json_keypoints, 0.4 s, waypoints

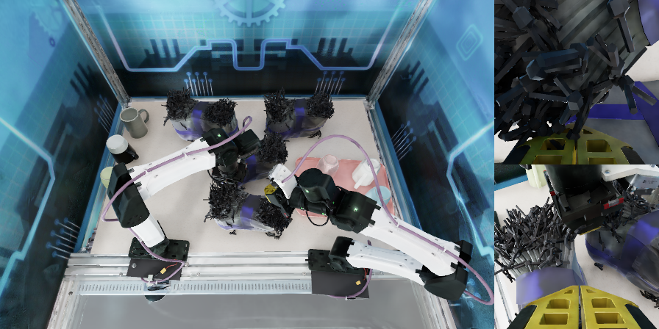R 133 -49 255, 39 76 -52, 89 -46 -1, 0. L 205 69 177, 17 -1 -99, -16 -99 -2, 0. Camera -197 -9 963, 50 3 -86, 7 -100 0
{"right": {"points": [86.0, -140.3, 317.4, 123.7, -44.3, 255.2, 141.5, -53.5, 255.1]}, "left": {"points": [184.3, 70.5, 295.0, 203.3, 59.2, 176.6, 206.5, 79.0, 177.0]}}

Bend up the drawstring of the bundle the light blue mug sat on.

{"right": {"points": [86.0, -140.3, 317.5, 123.8, -44.3, 255.3, 141.5, -53.5, 255.2]}, "left": {"points": [154.7, 87.5, 293.3, 170.8, 76.8, 174.5, 172.1, 96.7, 174.6]}}
